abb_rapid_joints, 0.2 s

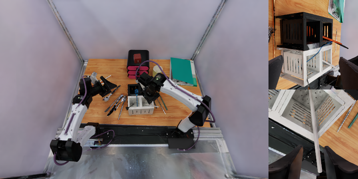R joints 51 89 88 -78 2 12, 178 -93 194, 15 13 -98, 62 -78 0, 32. L joints -4 50 44 -24 33 -46, 259 175 234, 69 -59 -43, 0 -58 81, 84. Camera -183 6 943, 52 2 -86, 0 -100 -2
T_ROB_R: MoveAbsJ [50.8,89.3,87.7,-77.9,2.0,11.8], vmax, fine, tool0;
T_ROB_R: g_MoveTo 31.6;
T_ROB_L: MoveAbsJ [-3.8,50.4,43.6,-24.0,32.5,-45.7], vmax, fine, tool0;
T_ROB_L: g_MoveTo 83.6;

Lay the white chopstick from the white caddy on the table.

T_ROB_R: MoveAbsJ [48.3,94.2,90.1,-87.9,-3.4,3.7], vmax, fine, tool0;
T_ROB_R: g_MoveTo 33.6;
